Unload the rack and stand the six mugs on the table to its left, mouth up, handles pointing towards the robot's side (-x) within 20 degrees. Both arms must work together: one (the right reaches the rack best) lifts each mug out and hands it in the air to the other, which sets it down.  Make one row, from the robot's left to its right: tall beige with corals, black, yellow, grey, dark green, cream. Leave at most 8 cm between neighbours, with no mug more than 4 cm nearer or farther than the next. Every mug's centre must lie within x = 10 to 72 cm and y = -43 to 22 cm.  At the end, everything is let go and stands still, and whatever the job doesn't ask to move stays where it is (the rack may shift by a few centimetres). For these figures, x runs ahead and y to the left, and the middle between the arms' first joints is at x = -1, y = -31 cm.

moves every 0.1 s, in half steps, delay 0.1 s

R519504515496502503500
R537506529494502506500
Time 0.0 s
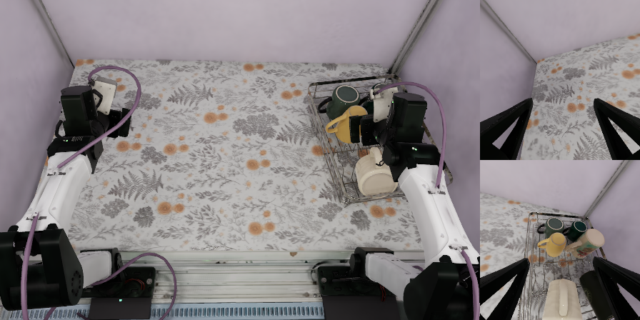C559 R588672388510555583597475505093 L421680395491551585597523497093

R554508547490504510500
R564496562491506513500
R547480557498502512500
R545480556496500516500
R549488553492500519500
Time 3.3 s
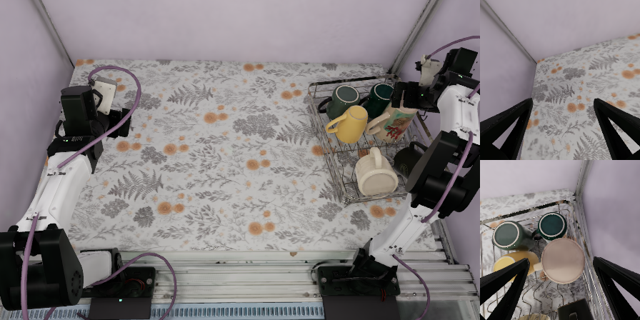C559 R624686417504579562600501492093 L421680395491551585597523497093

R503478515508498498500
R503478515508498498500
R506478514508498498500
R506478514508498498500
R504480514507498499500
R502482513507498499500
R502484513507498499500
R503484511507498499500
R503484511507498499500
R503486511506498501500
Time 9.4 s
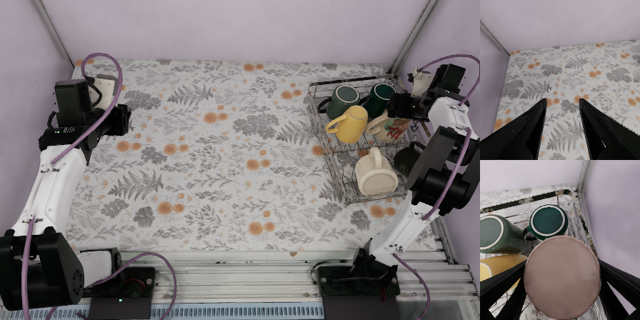C559 R625698418502577563600502494079 L432678391518559579598490485050

R497376501503498506490 L538486493492514464500
R497352510510498507490 L535484494493514467500
R493352512513496509490 L531482494495512470500
R480358507514494516490 L528480495497512471500
R463370501511492522490 L528480495496512473500
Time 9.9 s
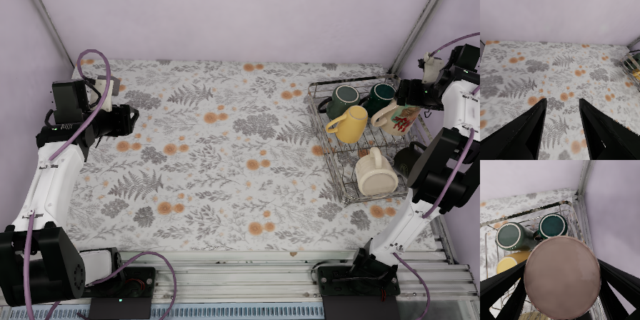C559 R625682418498579561600506494079 L437679389532559574594473481050

R453374495508490527490 L527480496496512473500
R438376492508490532490 L530482495495512472500
R427376488509490534490 L528480495496512473500
R418382483510490537490 L528480495496512473500
R405392479508490540490 L528478495497512471500
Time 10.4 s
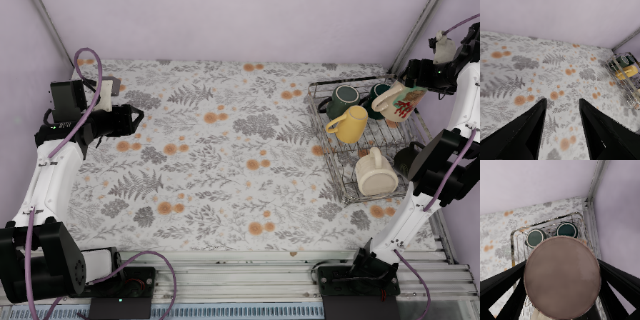C559 R619667417484578560598521499079 L441679388543557570589460478050

R394402477509490543490 L527480496495512470500
R386410480509488543490 L525480495495512472500
R377416480509486546490 L525480495495512472500
R373412479511486547490 L528478495495512470500
R382412480515488544490 L526478494497512471500
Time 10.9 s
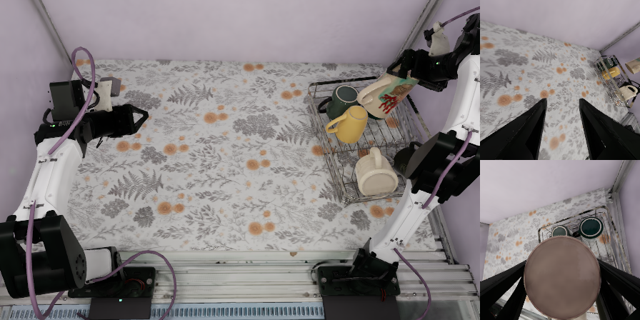C559 R605661415465575556591541501079 L444679388553553566582448476050

R379412476517488545490 L528478495497512471500
R375412467516488547490 L528480495497512471500
R383404469519488544490 L525482495496512473500
R379396472526488545490 L526484494497514471500
R376398472526486548490 L526486494495514470500
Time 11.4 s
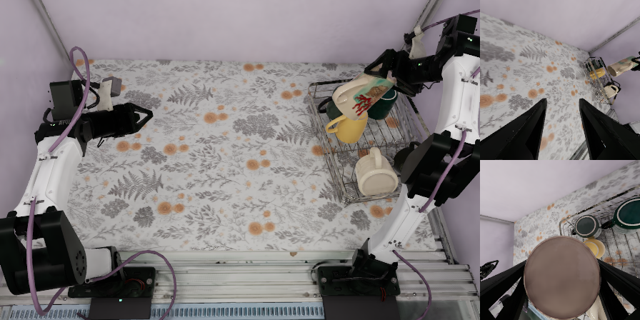C559 R589662412448569551581559502079 L448678387562548562573436475050

R387404474526486545490 L526488494497512471500
R384406474524486549490 L527490492497512471500
R383406476525486552490 L528492490495514470500
R391410475524486549490 L526492489496514473500
R385408473525484550490 L528492490495514470500
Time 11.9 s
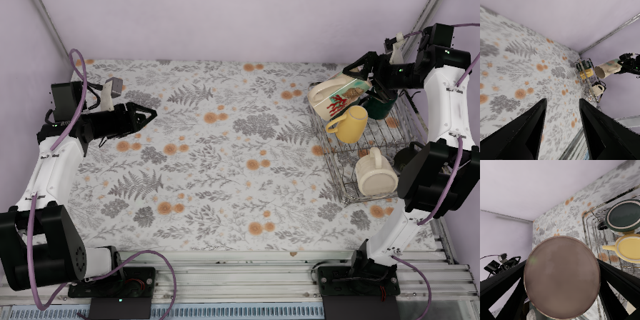C559 R572663409434557549566575503079 L451677386571541558563427475050

R383404473526482553490 L529494488495514470500
R392404474527484551490 L528492490495514472500
R388404472527482551490 L531492489495514472500
R390402473527482551490 L531490489495516470500
R397402472528482549490 L530492487495516472500
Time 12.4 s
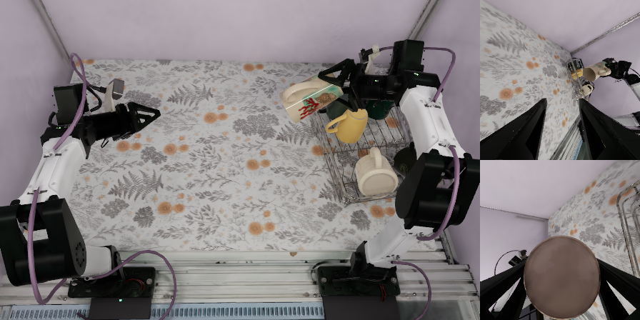C559 R556666407422542547549587504079 L454677386577533554552418476050

R393402470527480551490 L534490487495516470500
R393400470530480550490 L537490486495518470500
R404398471530482546490 L535490485496516473500
R403396469531482544490 L534488487496516473500
R403394469533482545490 L534486487496516473500
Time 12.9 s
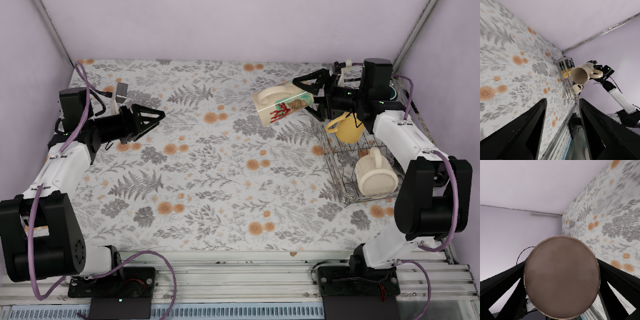C559 R539669404413525543529596503079 L458677385583524550539411477050

R406398468534484543490 L535488485496518473500
R403404469532486542490 L537488486496518473500
R407414475530488541490 L536488488498516474500
R417424485528494537490 L534486487499516477500
R430436492525498534490 L532486487500514479500
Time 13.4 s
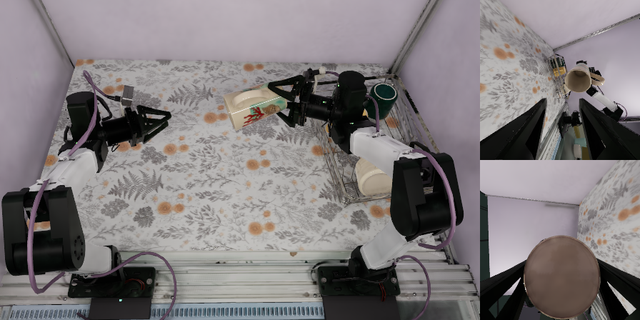C559 R521668398406506535510599508079 L464677384588513545525405480050

R444436495525502529490 L529482488500514482500
R454428496526504528490 L526486489500512484500
R462424498527504526490 L524488488500512487500
R475424500524506522490 L517492489501510489500
R479426500524506519490 L517494489500510491500
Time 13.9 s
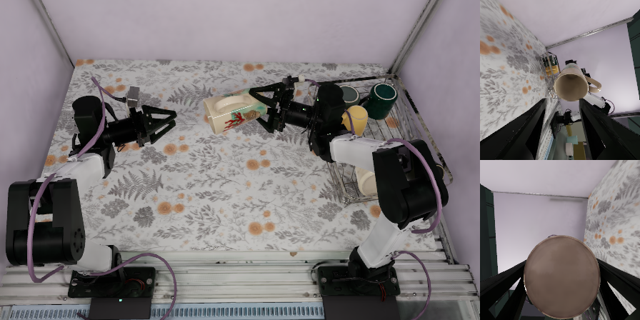C559 R511671396405499532501600508079 L467676384591506542516403480050

R484430500522506519490 L516496491500510491500
R482432500522506519490 L519498490499510493500
R480436499520504518490 L521500491499508493500
R480438499520506518490 L519498490499508493500
R481436497520506518490 L518498492499508493500
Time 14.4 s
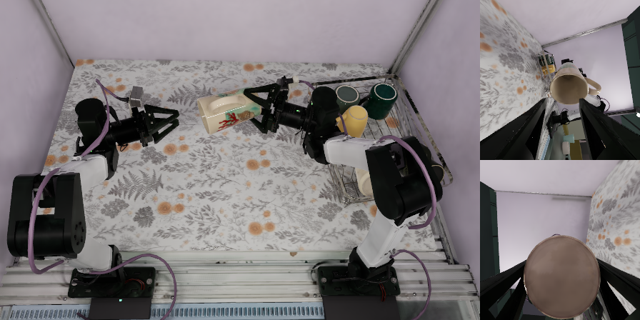C559 R508671396405496532499600509079 L469675383592502540511403480050

R487432500520506518490 L514500494500506496500
R493430501520506518490 L510500494500506496500
R498430504521506516490 L508500493
R499428502521506516490 L506504492
R499428502521506516490 L506504492
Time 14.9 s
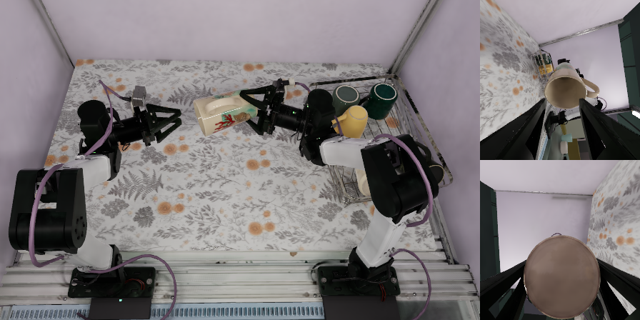C559 R506672396405495531498600509079 L470674384592500539508402480050

R499428502521506516490 L507506490
R499430502521506516490 L506506492
R499430502521506516490 L506506492
R499432502519506515490 L506506492
R499430502519506515490 L506506492
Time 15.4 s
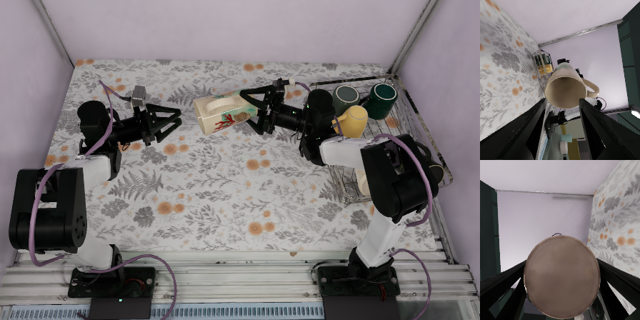C559 R506671396405495531497600509079 L470674384592499539508402480050

R499430502519506515490 L506506492
R499430502519506515490 L506508492
R499430502519506515490 L506506492
R499430502520506513490 L506506494
R499430502520506513490 L503502495
R500432500520506513490 L503502495
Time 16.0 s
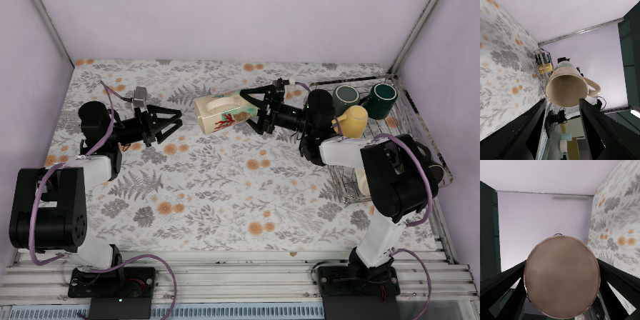C559 R506671396405494532497600509079 L470675383593499538508402480050

R500432500520506513490 L502502496
R500434500520504513490 L502502496
R499434497520504513490 L502502496
R499434497520504513490 L502502496
R499436497520504513490 L504502497
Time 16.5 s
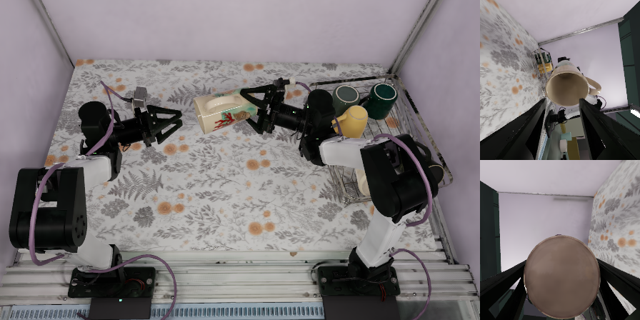C559 R506671396406494533497600509079 L471675383593499538508402480050

R499436497518504512490 L502502496
R501438498518504512490 L502502496
R499438497518504512490 L502502496
R499438497518504512490 L502502496
R499438497518504512490 L502502496
R501438498518504512490
R501438498518504512490
R501440498519502510490
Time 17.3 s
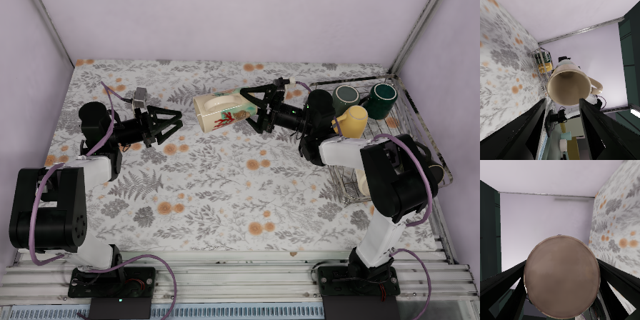C559 R506670396406493533496599510079 L471675383593500537508402480050

R501444498518502509490
R501446498518502509490
R501446498518502509490
R501446498516502508490
R501446498516502508490
R501446498516502508490
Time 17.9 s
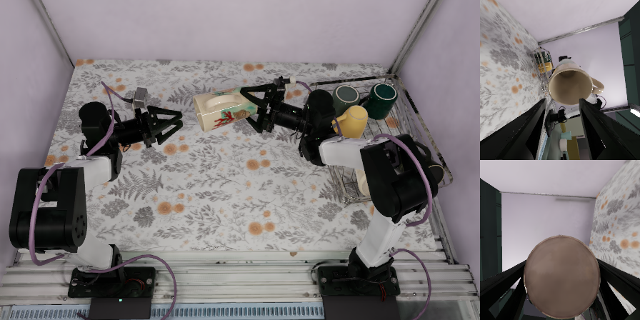C559 R506670396406492533495599511079 L471675383593500537507402480050

R501446498516502508490
R501448498516502508490
R501446498516502508490
R501448498516502508490
R501450498516502508490
R501450498516502508490
R501450498514502508490
R501452498514502508490
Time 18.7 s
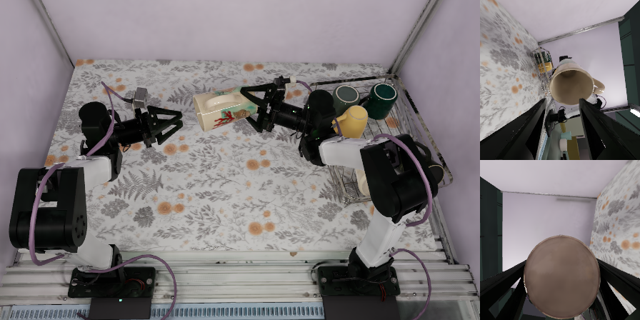C559 R506669396406491533495599512079 L471675383593500537507402480050

R501454498512502507490
R501452498514502508490
R501452498514502508490
R501452498514502508490
R501452498514502508490
R501452498514502508490
R501454498512502507490
R501458498511502506490
R501464498509502505490
R500470500507502504490
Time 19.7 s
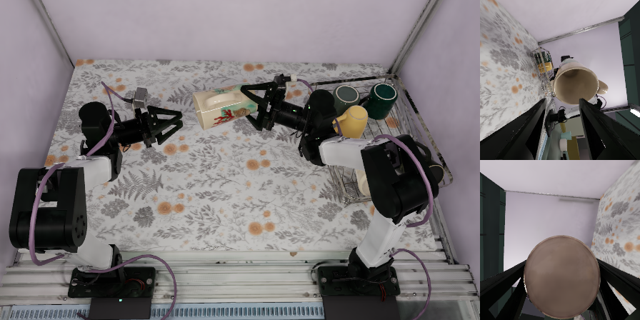C559 R506666396406489533493599515079 L471675383593500537507402480050

R501476503505502503490
R501478503
R501478503
R501478503 L517500507500500500521
R502478501 L532500513500498500521
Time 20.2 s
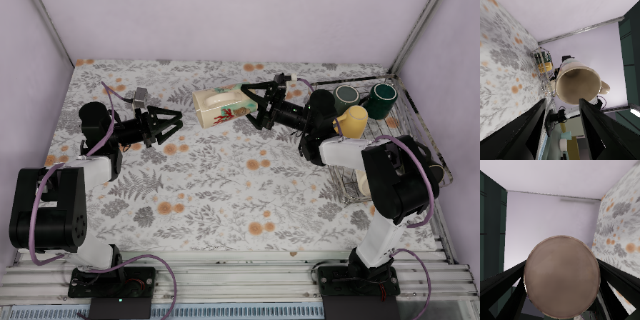C559 R506666396406488533493599516079 L471675383593500537507402480056

R502480501 L548500521501498498515
R500486500 L549500531504496497500
R500494500 L539498537504492497500
L531488539506490497500
L524480536510490498500
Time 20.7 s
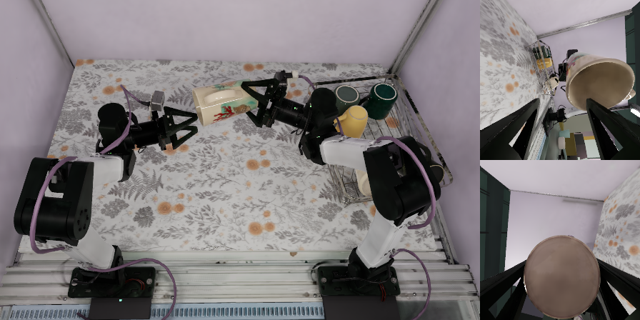C559 R506663396407487533492598518079 L481678383594500533506402483071

L521480534510490498500
L517482532508492498500
L512484529508492498500
L512486529508494498500
L513484527508494498500
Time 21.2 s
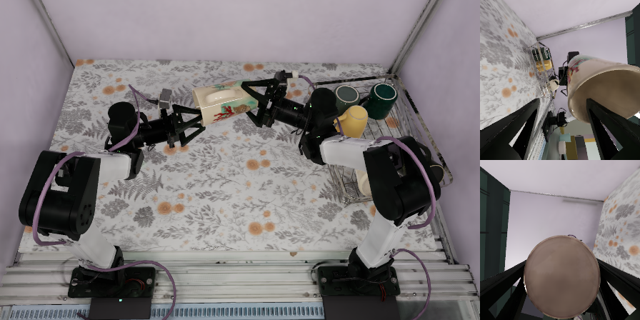C559 R506663396407487534492598518079 L485679385594500535506402483071

L515482526510494498500
L510480524507494499500
L504480522507494499500
L499480520507494499500
L499484520507494499500
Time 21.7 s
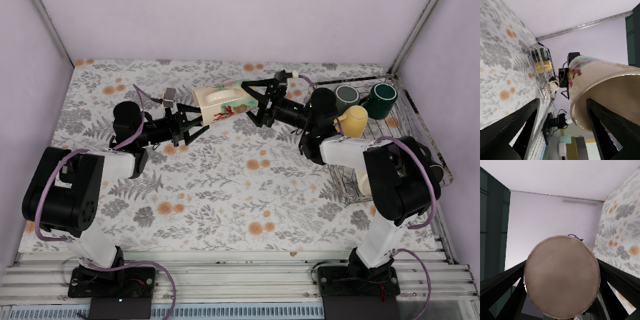C559 R506663396407486534492598518079 L487678386594499535506402482071

L497484519507494499500
L498484517507494499500
L498484517507496499500
L498484517507496499500
L498484517507496499500
L498484517507496499500
L498484517507496499500
L498484517507496499500
L499486515507496499500
L499492511
L499496506
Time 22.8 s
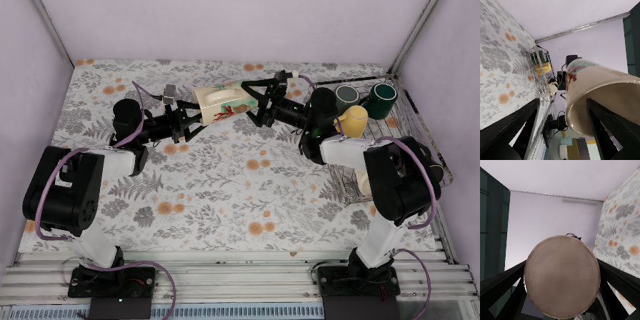C559 R506663396407487534492598518079 L487677388593498536506402480071

L498498504
L498498504
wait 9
L500494500500500500460
L501488498500500500460
L501488498500500500460
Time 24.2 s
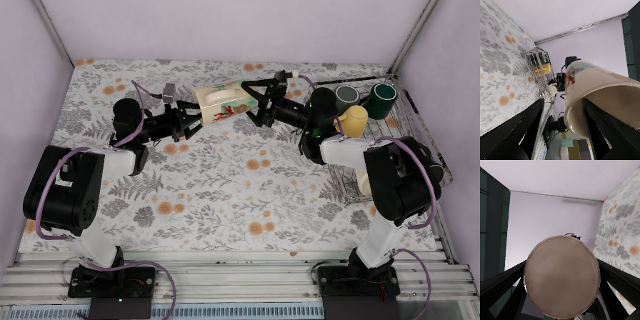C559 R506663396407487534492598518079 L487676389593497537506403478033

L499492497497500501467
L500494496497500501473
R500502500 L500496496497500501491
L500498496496500500493
L498496495497500501493
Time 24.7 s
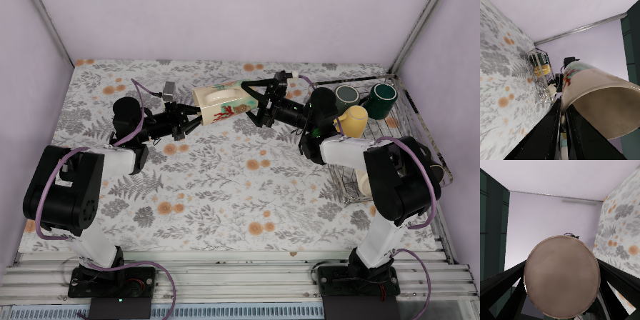C559 R506663396407487534493598517079 L487676389593497537506403477007

L498496495497500501493
L498498495
L500498496
L500498496
L500496496
L498498495
L498496495
L498496495
L500498496
L500498496
L500496496
L498498495
R500502500502498501515 L498498495
R500502500502498501515 L498498495
R500502500502498501514 L498498495
R499512502 L499496493
R499514502 L501496494
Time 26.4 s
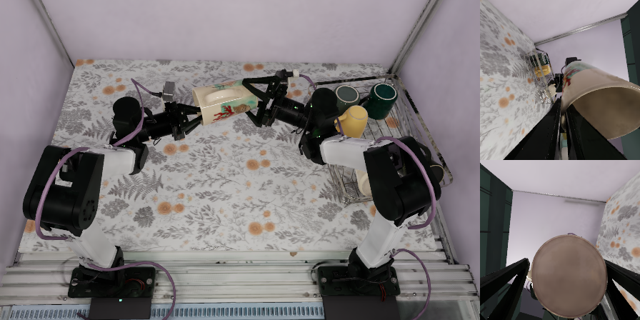C559 R506662396407485534491598519093 L487675389593497537506403477007

R499516502 L501498494
R499516502 L500500496
R498518504 L500502496
R498518504 L500502496
R517520498496500495500 L481504490496502507493
R533522493496500495500 L458504485497504514493
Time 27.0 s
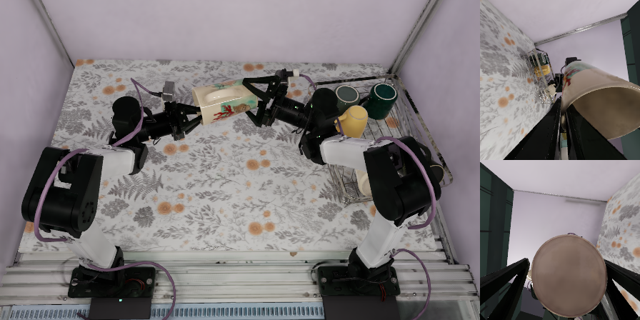C559 R506661395407484533490598519093 L487675389593498537507403478007

R559524486497500489500 L447508481498506524493
R581528484498504483500 L436512484498508533493
R602528482497506476500 L441512491500508534493
R604534479496506469500 L446512491499508536493
R571570477482500466500 L466504482504512527493
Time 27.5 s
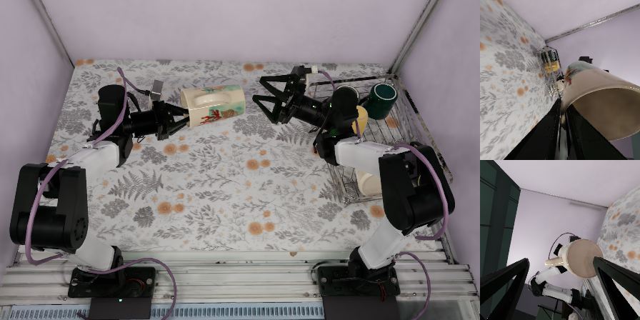C559 R521652393408481534493594534094 L476679388592517536524405483007

R565610480468498458500 L477488472509520525493
R568632484459498453500 L476480469514522525493
R560632485456498459500 L477470474516520517493
R565618480460500460500 L468472476515522522493
R562606474463496462500 L461486470508526527493
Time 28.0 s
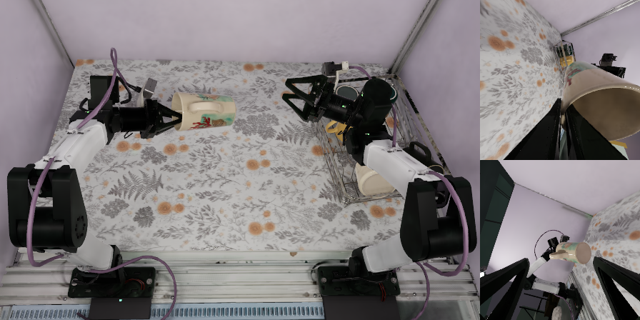C559 R534655391408498539513592536094 L470680386588535532542412480007

R568600471465496459500 L453490470504530534493
R577592466467498460500 L446494469503532536493
R579594458466498457500 L445500459499534536493
R580598448465496456500 L448500454496534537493
R586598442463496455500 L448498454495534534493
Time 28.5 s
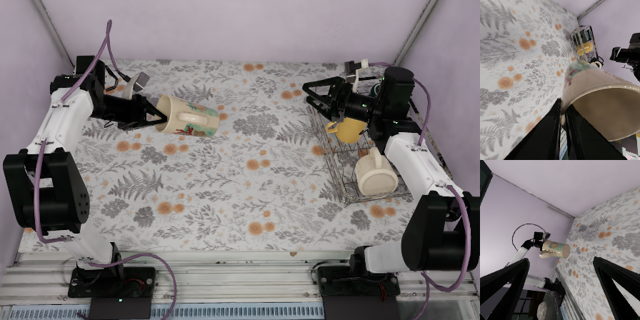C559 R547657392412517545535586537094 L457681385576561521564430470007

R593596436465498452500 L447494456496534532493
R599596433463500451500 L447494458505532530493
R602600432462500448500 L450496462510530528493
R600604429458500451500 L451498465515528526493
R592602425457498452500 L451494469518528526493
